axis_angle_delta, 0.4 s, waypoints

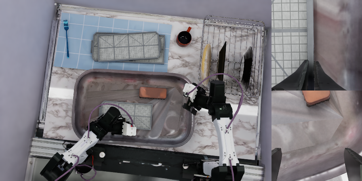R 322 -158 181, 20 73 -65, 96 -28 -1, 69. L 154 111 34, 3 -71 -70, -100 -5 0, 7. Camera 148 55 1505, 14 2 -99, 13 -99 0

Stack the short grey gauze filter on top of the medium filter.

right position: -2.8 -5.1 0.6; rotation: -0.63 0.30 -0.72 7.3; gripper: 7.0
left position: 0.6 0.2 11.2; rotation: 0.97 0.22 0.06 0.5; gripper: 0.0
